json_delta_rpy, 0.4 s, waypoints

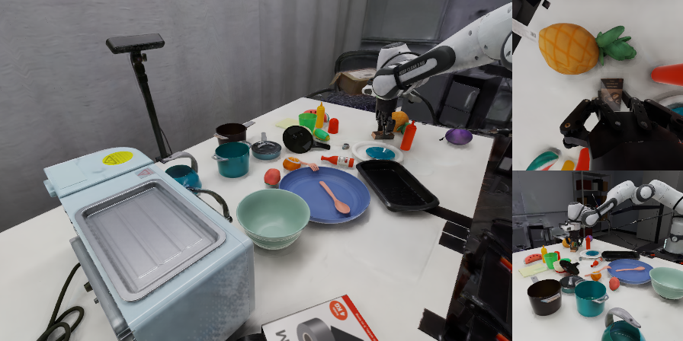R 602 -523 20, -6 -20 -98, -66 74 -11, 51. Camera 311 572 492, 57 -62 -54, -75 -66 -2

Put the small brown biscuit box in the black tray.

{"arm": {"position": {"x": 8.6, "y": -7.0, "z": 3.9}, "rotation": {"roll": -0.8, "pitch": -0.8, "yaw": 0.6}, "grip": 0.06}}
